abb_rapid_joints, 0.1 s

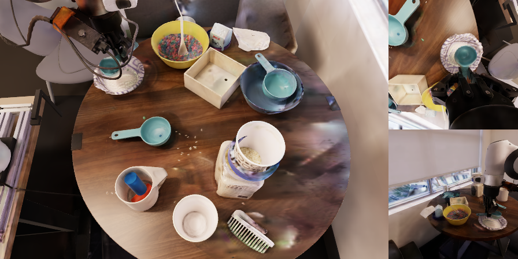R joints 14 -4 7 -123 1 122 -29, 501 188 86, 3 4 -100, -76 65 0, 21. Camera 669 -330 619, 4 45 -89, 100 -6 1
MoveAbsJ [13.6,-3.8,6.5,-123.4,1.0,122.1,-28.6], vmax, fine, tool0;
g_MoveTo 21.0;

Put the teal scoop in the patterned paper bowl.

MoveAbsJ [13.8,-3.1,6.8,-125.5,-1.0,126.1,-29.6], vmax, fine, tool0;
g_MoveTo 0.3;
